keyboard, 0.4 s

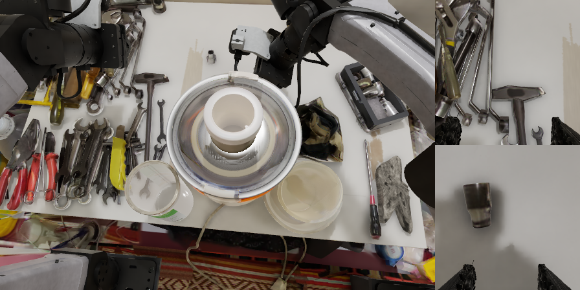R 64 522 336, -38 92 10, 22 -2 97, 39. L -213 414 340, 6 78 62, 100 0 -9, 56. Camera 600, -4 94 33, 100 4 0

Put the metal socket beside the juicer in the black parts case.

R> a13 f4 s4 q3 j1
